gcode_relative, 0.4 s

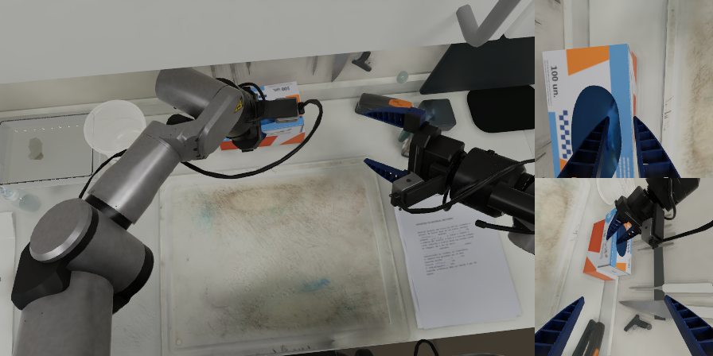R 441 -189 224, 61 66 -44, 50 10 86, 102. L 543 7 109, 24 -33 -91, -97 -4 -24, 31. Camera 168 30 869, 32 -3 -95, -10 -99 0

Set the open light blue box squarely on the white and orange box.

T1 G91 G1 X0.0 Y0.0 Z0.0 A0.0 B0.0 C0.0 S102.2
T2 G91 G1 X4.6 Y-2.5 Z-4.3 A0.0 B0.0 C0.0 S0.0
